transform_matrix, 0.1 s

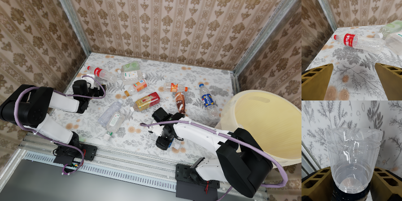R 137 -129 25, 2 10 -99, 96 -29 -1, 60. L 377 348 73, 88 19 -43, 17 -98 -10, 94. Camera -92 -100 751, 53 10 -84, 19 -98 0
right matrix: 0.291 0.956 0.021 0.137 0.951 -0.292 0.101 -0.129 0.103 -0.010 -0.995 0.025; gripper: 0.060
left matrix: 0.437 0.167 0.884 0.377 -0.017 -0.981 0.193 0.348 0.899 -0.100 -0.426 0.073; gripper: 0.094

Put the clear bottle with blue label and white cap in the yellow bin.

right matrix: 0.318 0.947 0.037 0.137 0.942 -0.320 0.098 -0.137 0.105 0.004 -0.994 0.070; gripper: 0.019
left matrix: 0.436 0.167 0.884 0.377 -0.017 -0.981 0.194 0.348 0.900 -0.100 -0.425 0.073
